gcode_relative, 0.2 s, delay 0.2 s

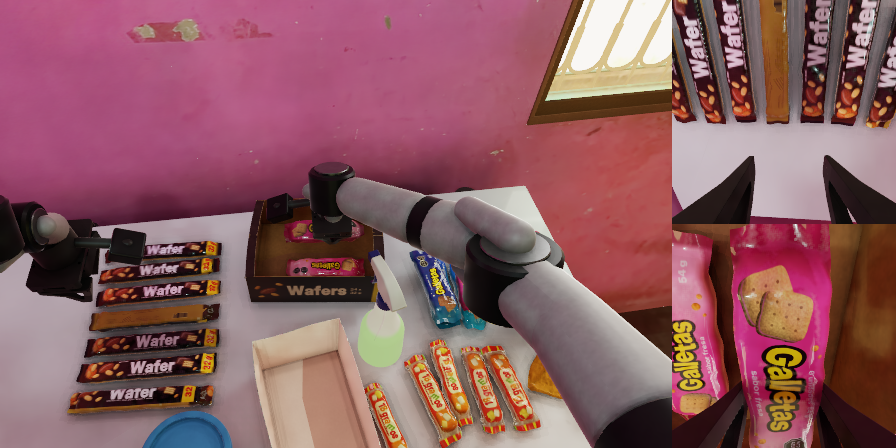R 590 -5 65, 21 -3 -98, 98 -7 21, 41. L 456 372 164, 9 0 -100, -100 4 -9, 43. Camera 11 62 778, 64 -8 -77, -13 -99 0

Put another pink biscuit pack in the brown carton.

T1 G91 G1 X0.0 Y-0.3 Z-9.7 A0.0 B0.0 C0.0 S36.5
T2 G91 G1 X0.0 Y0.0 Z0.0 A0.0 B0.0 C0.0 S43.1
